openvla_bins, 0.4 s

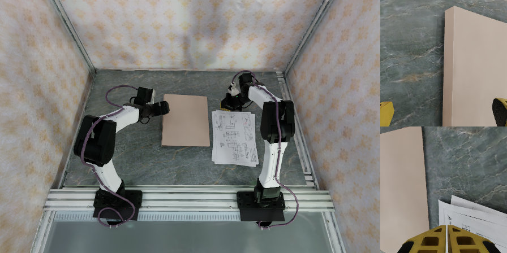R 168 -97 1084, -57 25 78, 82 29 50, 0. L -166 -85 1050, 23 -10 97, 95 -17 -24, 87. Camera 949, 1 -49 -87

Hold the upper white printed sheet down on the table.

125 128 130 123 122 127 0 131 128 129 125 131 127 238
